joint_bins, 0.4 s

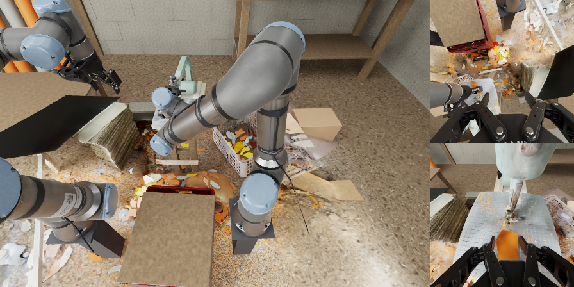R joints -28 -100 -128 -25 61 57, 471 -18 13, 56 0 -83, 0 -100 0, 62. L joints -89 -67 -109 -84 87 195, 371 201 246, 17 -4 -98, 25 97 0, 88. Camera -309 -191 738, 64 -2 -77, -2 -100 0

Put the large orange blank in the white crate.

128 130 128 126 128 128 36 128 128 128 128 128 128 254
